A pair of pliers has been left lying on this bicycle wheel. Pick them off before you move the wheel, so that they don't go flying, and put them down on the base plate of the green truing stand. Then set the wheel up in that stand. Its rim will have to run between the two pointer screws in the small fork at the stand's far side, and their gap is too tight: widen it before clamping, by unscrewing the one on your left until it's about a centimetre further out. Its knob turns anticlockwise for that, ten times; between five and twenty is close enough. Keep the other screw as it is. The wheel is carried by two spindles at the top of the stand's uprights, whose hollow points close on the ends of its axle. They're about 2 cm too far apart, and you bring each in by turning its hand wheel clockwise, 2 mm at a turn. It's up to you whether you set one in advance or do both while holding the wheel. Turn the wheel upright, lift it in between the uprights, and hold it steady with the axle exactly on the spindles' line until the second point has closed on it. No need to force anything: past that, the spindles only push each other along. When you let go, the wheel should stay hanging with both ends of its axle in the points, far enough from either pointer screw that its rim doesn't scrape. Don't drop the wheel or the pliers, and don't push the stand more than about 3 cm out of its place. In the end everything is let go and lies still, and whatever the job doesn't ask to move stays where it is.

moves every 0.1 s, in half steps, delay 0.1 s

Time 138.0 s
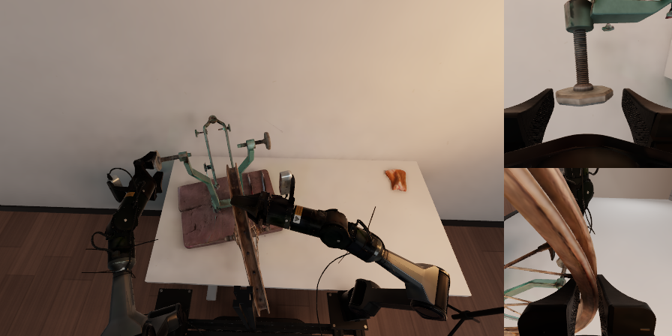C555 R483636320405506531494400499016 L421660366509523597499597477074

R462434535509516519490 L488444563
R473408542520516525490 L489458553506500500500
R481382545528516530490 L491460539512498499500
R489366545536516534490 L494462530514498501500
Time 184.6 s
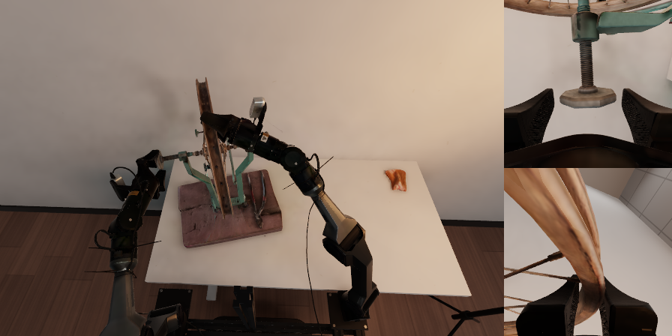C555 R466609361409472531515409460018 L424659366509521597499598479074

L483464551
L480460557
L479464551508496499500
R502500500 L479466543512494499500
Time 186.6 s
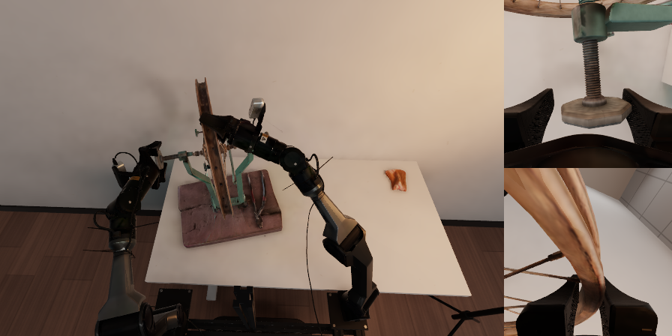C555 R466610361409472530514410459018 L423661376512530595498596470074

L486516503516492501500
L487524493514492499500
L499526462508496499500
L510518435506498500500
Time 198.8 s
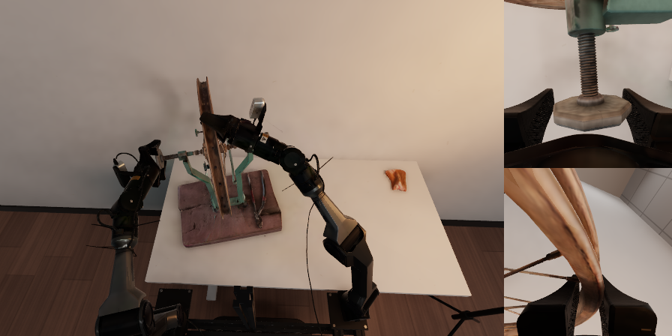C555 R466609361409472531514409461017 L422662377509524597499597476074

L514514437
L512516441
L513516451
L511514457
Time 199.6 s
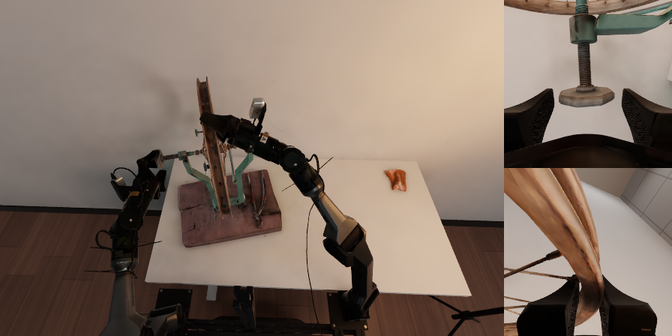C555 R466609361409472531514409460017 L424658367509522597498598478074

L488464557
L485466551508496499500
L485468543512494499500
L489494521514494499500
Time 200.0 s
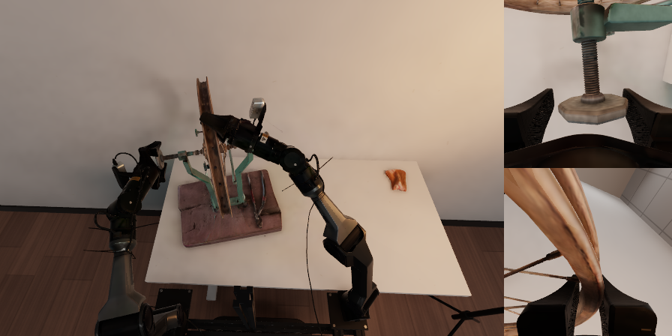C555 R466610361409472531514409460017 L423660375511529595498596471074

L494520500516494501500
L495524492514496501500
L505524462508498499500
L514514437
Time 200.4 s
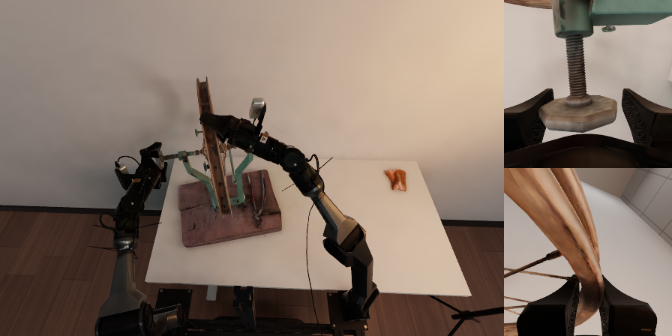C555 R466610361409472531514409460017 L422663376509523597499597477074

L512514441
L513512451
L513514457
L510490473
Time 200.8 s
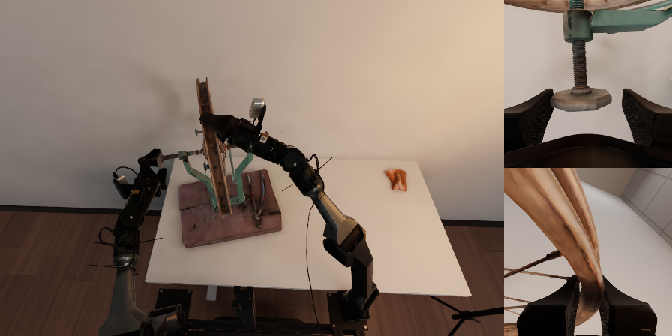C555 R466610361409472531514409460017 L424661367508519598500598481074

L507466491494502500500
L500456526
L491454553
L488464559
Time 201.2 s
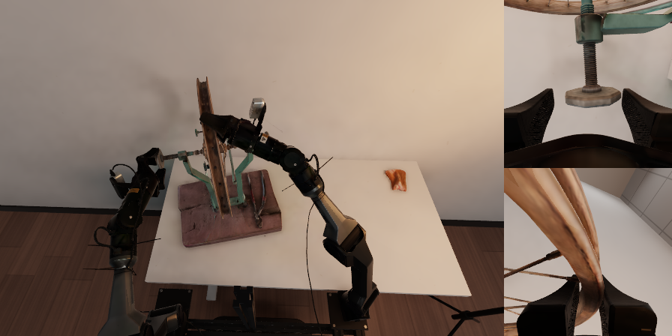C555 R466610361409472531514409460017 L424659370510525596498597475074

L487466551508498499500
L487468541512496499500
L489494519514496499500
L494520500516494499500
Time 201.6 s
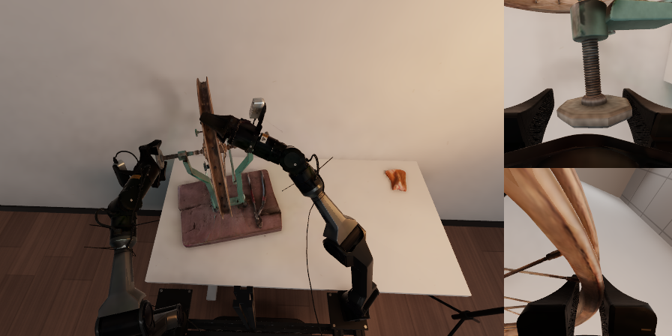C555 R466610361409472531514409460017 L423660376511528595498596472074

L495526492514494499500
L504524464508496499500
L514514437
L514514441
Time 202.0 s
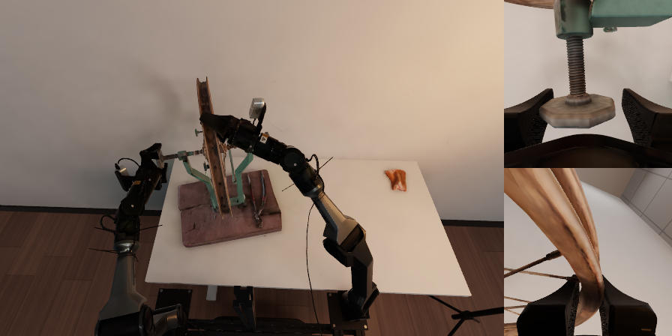C555 R466610361409472531514409460017 L423662373508520598499598480074

L513514449
L513514457
L510490475494502500500
L507468491494502500500
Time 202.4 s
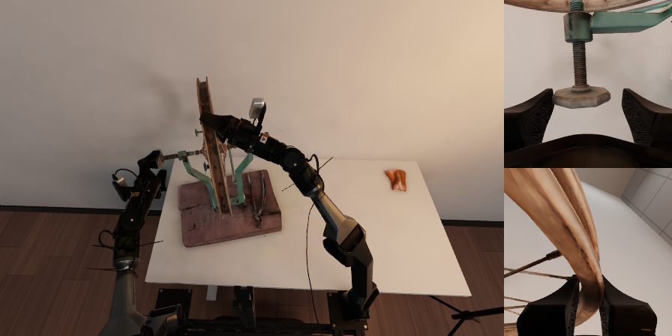C555 R466610361409472531514409460017 L424661367508519598499598481074

L500456526
L491454553
L490464559
L487466551506498498500
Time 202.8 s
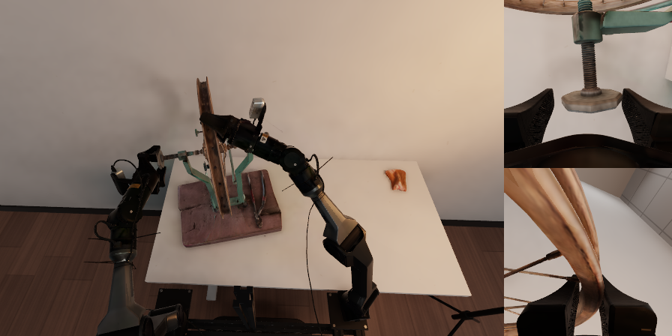C555 R466610361409472531514409460017 L424659371510526596498597474074

L487468543512496499500
L491494519514496499500
L496522500514496499500
L497528492512496499500
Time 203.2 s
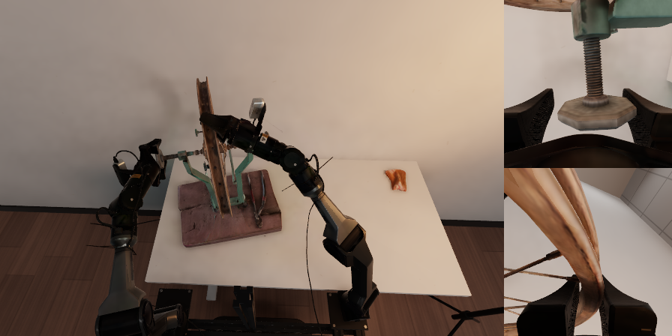C555 R466610361409472531514409460017 L422661377510525596498597475074

L504524468508496499500
L509510449506498500500
L512512441
L511518457
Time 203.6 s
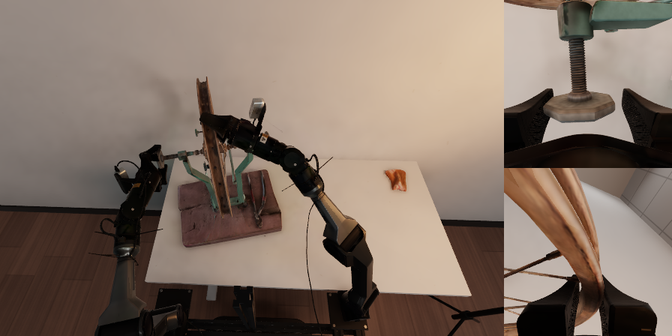C555 R466610361409472531514409460017 L423662371508520598499598480074

L512518465
L510516469
L510514467494502500500
L511516477494502500500
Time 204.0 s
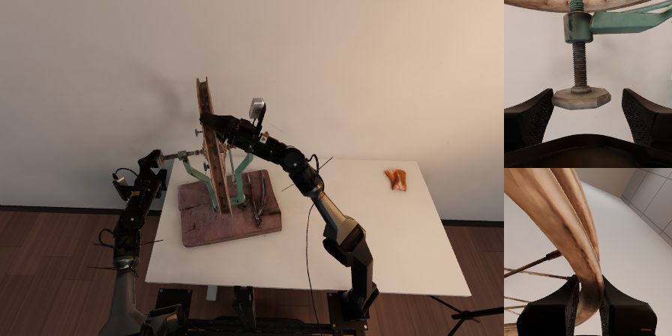C555 R466610361409472531514409460017 L424661367508519598499598481074

L509510487
L506504494
L506500498
L506494500
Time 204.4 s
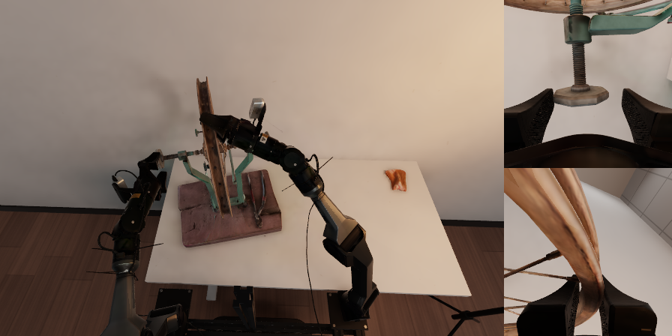C555 R466610361409472531514409460017 L424661365508520598500598480074

L504490502
L502488502
L502494500
hold
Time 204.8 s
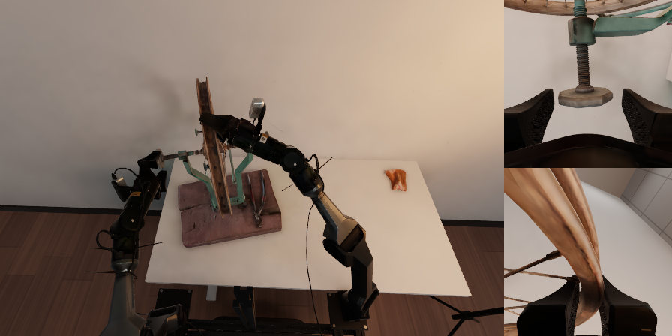C555 R466610361409472531514409460017 L425660366508521597499598479074

hold
hold
L499490508
L493480514
R500498500 L489470539
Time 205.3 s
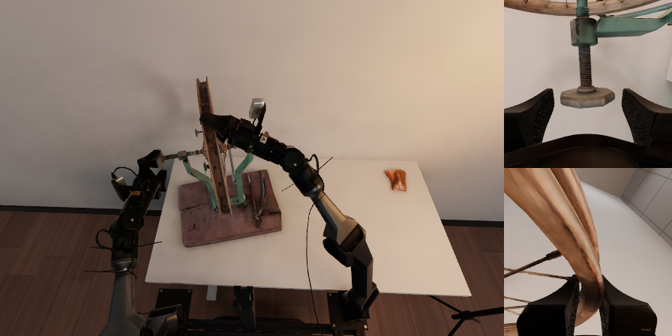C555 R466610361409472531514409460017 L425659366509521597499598479074

R500500502 L484466559
R500498500 L480462561
R498500500 L479464551508496499500
L481466541512494499500
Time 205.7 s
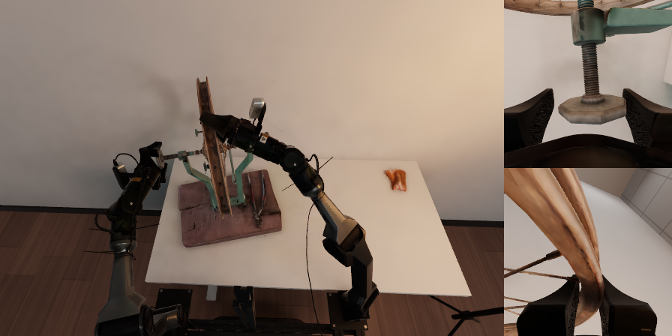C555 R466610361409472532514409461017 L423660376511529595498596471074

L485492519514494499500
L490520501516494499500
L491528493514494499500
L499526462508496499500
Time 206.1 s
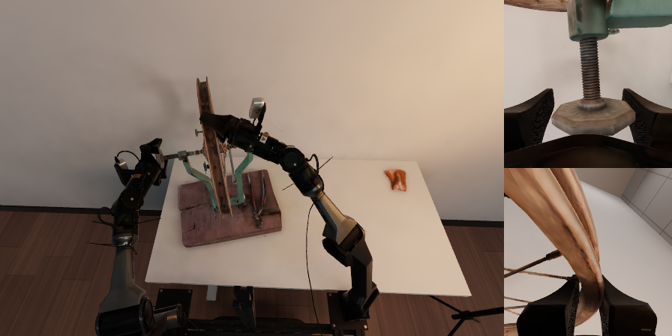C555 R466610361409472532514409461017 L423662378511525596498597475074

L508514435506496500500
L508512441
L509514449
L509514457
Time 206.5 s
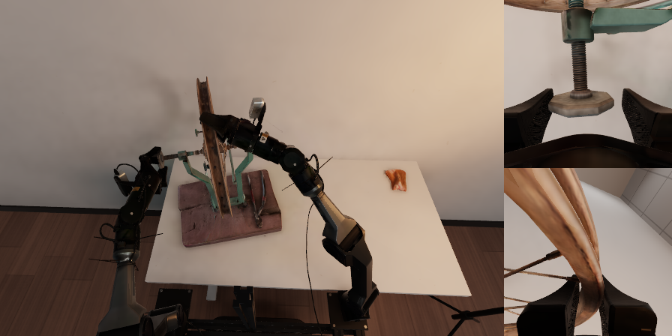C555 R466610361409472532514409461017 L424662371509519598499598481074

L506490476494500500500
L502466494494502500500
L494456526
L487454553
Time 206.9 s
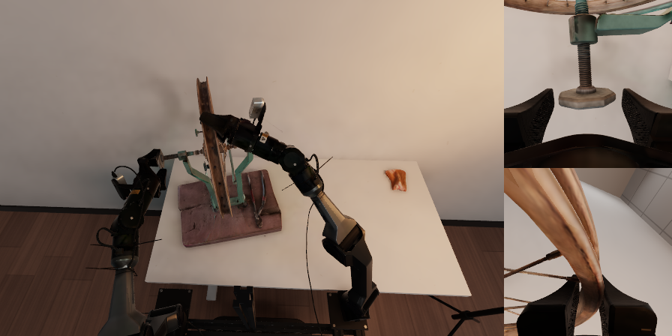C555 R466610361409472532514409461017 L424658368510522597498598478074

L484462557
L481464551508494499500
L481466543512494499500
L485492521514494501500
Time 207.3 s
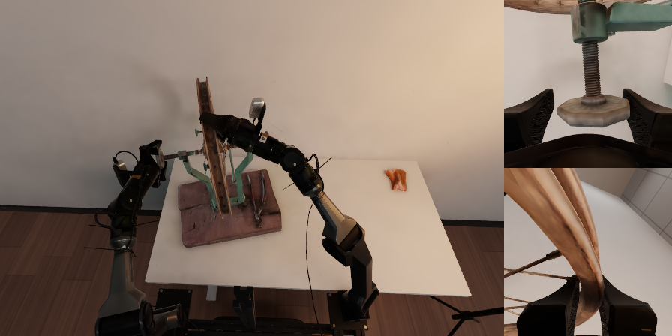C555 R466610361409472532514409461017 L423661377511529595498596471074

L490518501516494501500
L491524493514494501500
L501524462508496499500
L510516437506496500500
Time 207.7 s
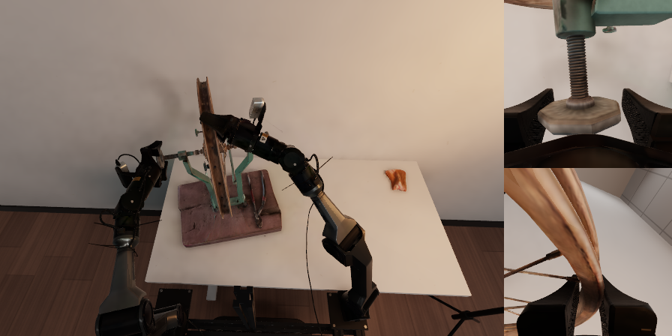C555 R466610361409472532514409461017 L422664377510523597499597477074

L510512441
L511514449
L511512457
L508488475494502500500
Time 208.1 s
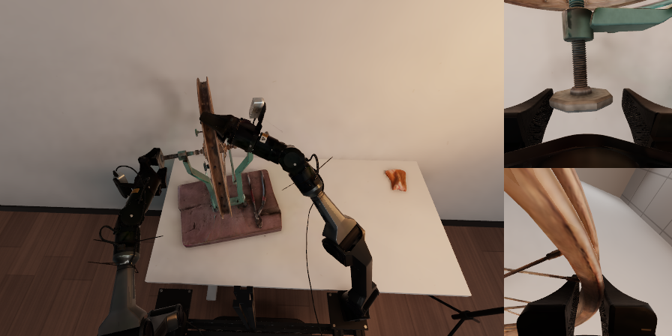C555 R466610361409472532514409461017 L423662369508518598499598482074

L506466494494502500500
L498456526
L487454553
L486462559
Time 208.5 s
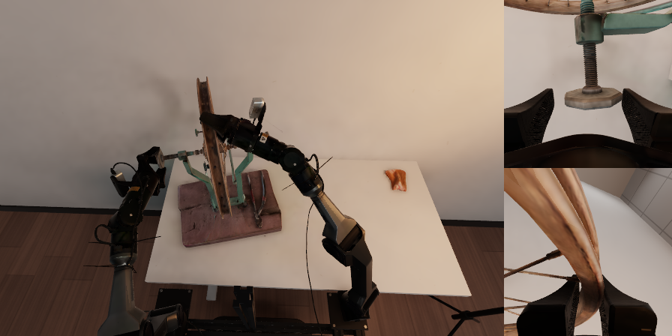C555 R466610361409472531514409461017 L424659371510525596498597475074

L483464551508496499500
L483468543512496499500
L487492521514494499500
L490518501516494499500
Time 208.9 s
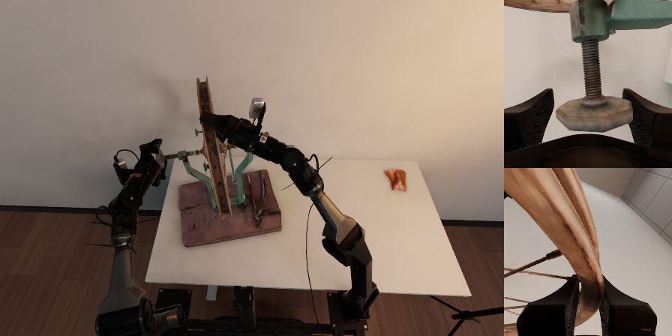C555 R466610361409472531514409461017 L423661378511528595498596472074

L491524491514494499500
L503524462508496499500
L510516437
L510514441
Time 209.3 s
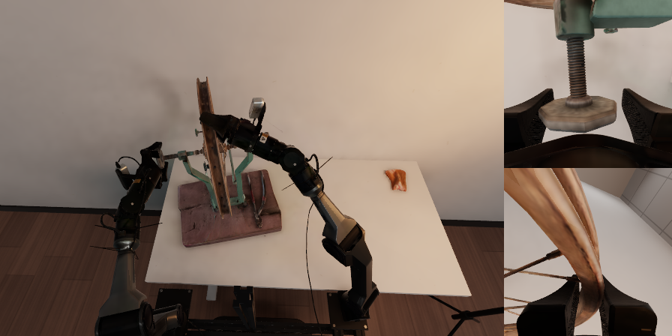C555 R466610361409472531514409461017 L423663376509521597499598479074

L511512451
L511512457
L508490475
L506466494494502500500
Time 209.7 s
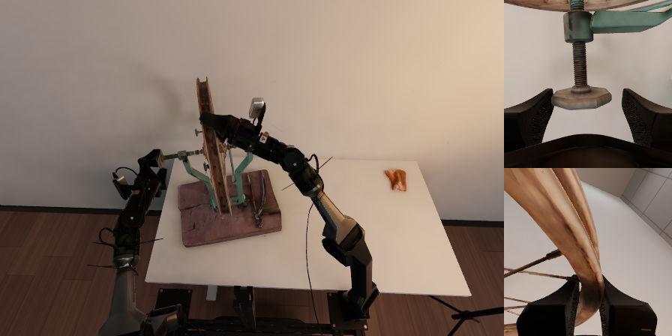C555 R466610361409472531514409460017 L424661368508519598500598481074

L498456526
L489454553
L486462557
L483466551508496499500
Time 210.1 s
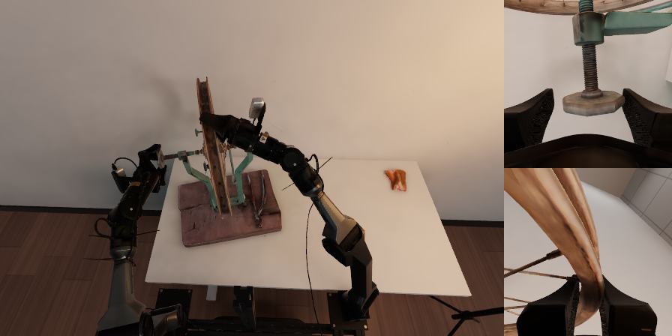C555 R466610361409472531514409460017 L424660374511528595498596472074

L483468543512494499500
L485492521516494499500
L490518503516494499500
L493524492514494499500
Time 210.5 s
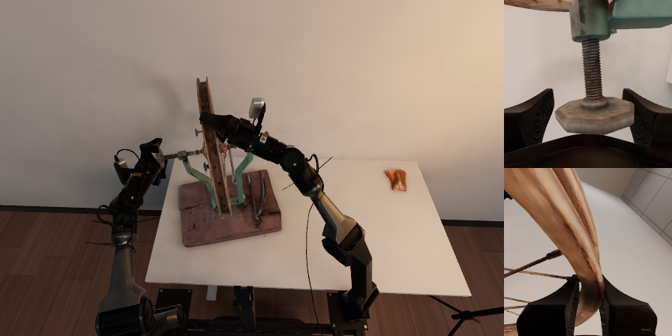C555 R466610361409472531514409460017 L423661378510526596498596474074

L501524462508496499500
L510516437
L510516441
L511514451
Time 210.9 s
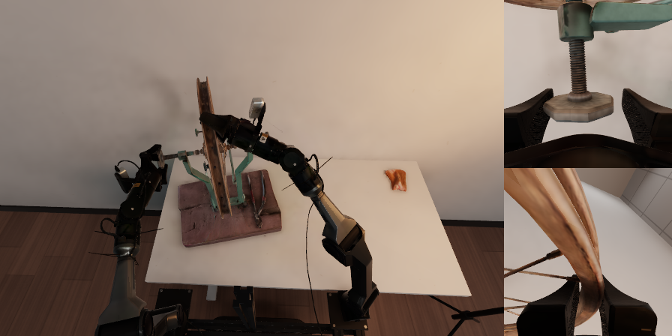C555 R466610361409472531514409460017 L423662371508519598499598481074

L511512457
L508490473
L505466492494502500500
L498456526
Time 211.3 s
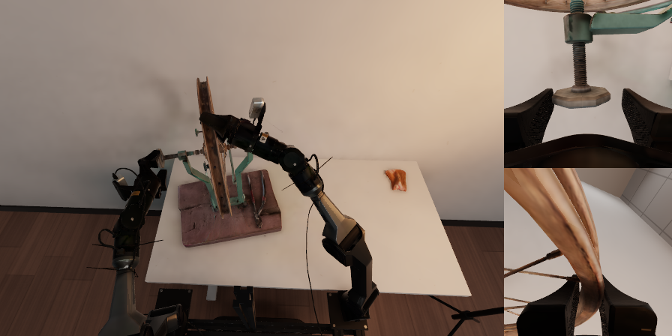C555 R466610361409472531514409460017 L424661367508520598500598480074

L490454555
L486464559
L483466551508496499500
L483468541512494499500
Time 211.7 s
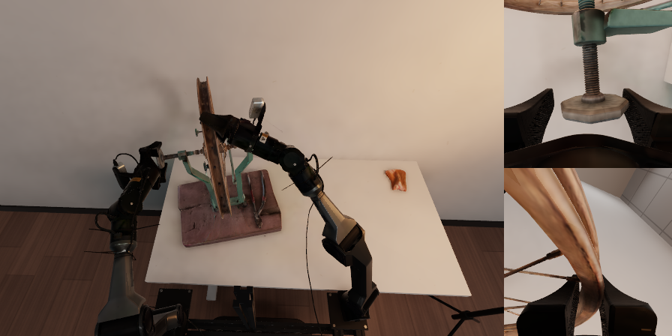C555 R466610361409472531514409460017 L424660375511528595498596472074

L485492521514494499500
L490518503516494499500
L493524492514494499500
L502524466508496499500
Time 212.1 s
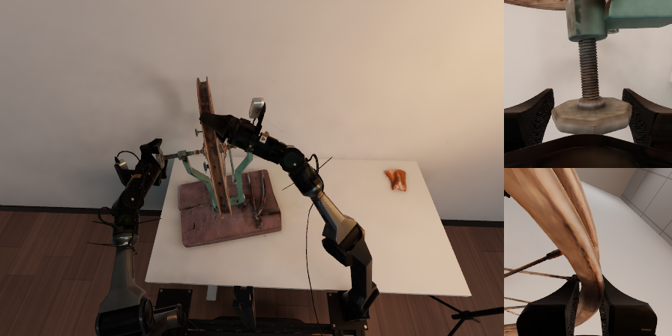C555 R466610361409472532514409460017 L422664378510524597499597476074

L507512449
L510516441
L509520459
L508518467
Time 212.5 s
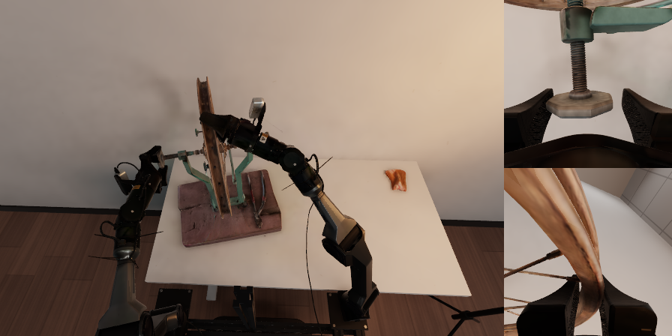C555 R466610361409472532514409460017 L423662372508520598499598480074

L508516469
L510516469
L509510479
L507506489
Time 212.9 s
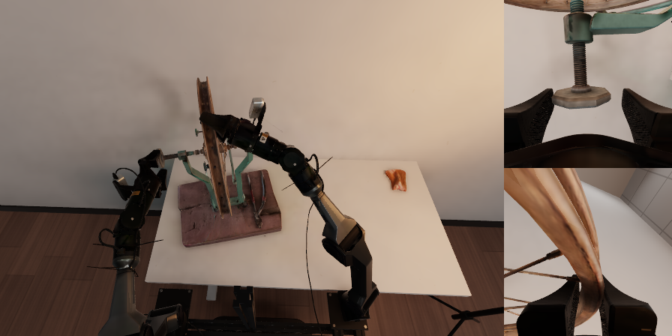C555 R466610361409472532514409460017 L424661367507519598500598481074

L506500496
L506496498
L506490500
L502488502
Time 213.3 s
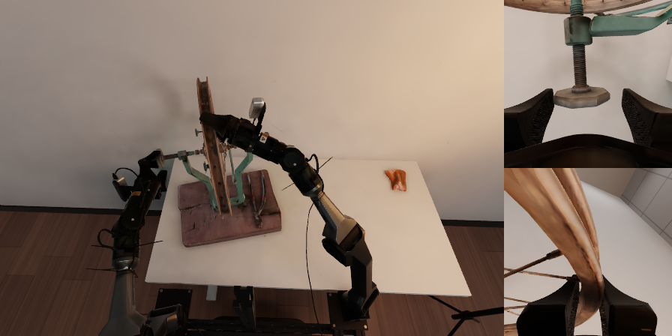C555 R466610361409472532514409460017 L424661367508521597499598479074

L502492502
hold
hold
hold
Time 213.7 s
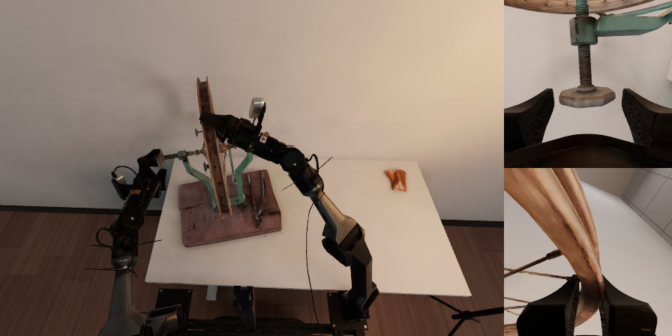C555 R466610361409472532514409460017 L424660367508521597499598479074

R502500502 L500490504
L496480506
R502498502 L490470531
L484466555
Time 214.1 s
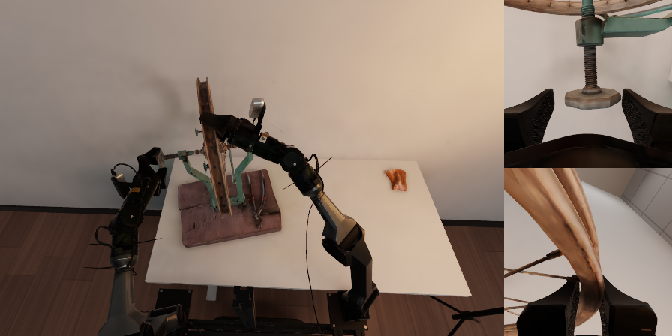C555 R466610361409472532514409460017 L425658368509522597499597478074

R502498500 L482462557
L479464551508496499500
L479466542512494501500
L481492521516492501500
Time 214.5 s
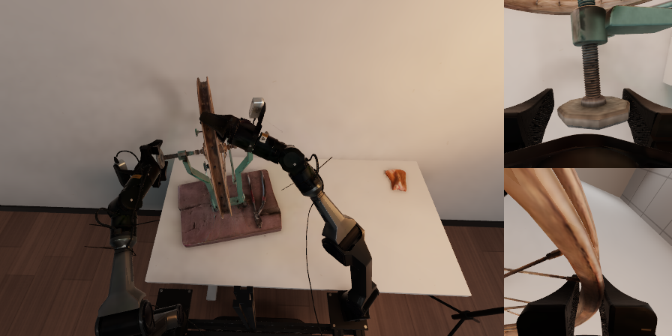C555 R466610361409472532514409461017 L424661377512529595498596471074

L486518501516492501500
L489524493514492499500
L501524462508496499500
L510514435506498500500
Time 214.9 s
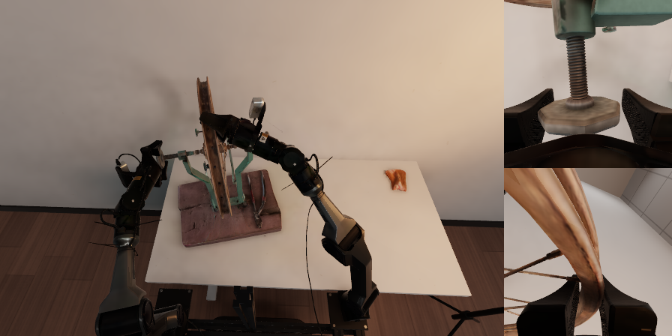C555 R466610361409472532514409461017 L422664378509523597499597477074

L510514439
L509512449
L509512455
L506490474
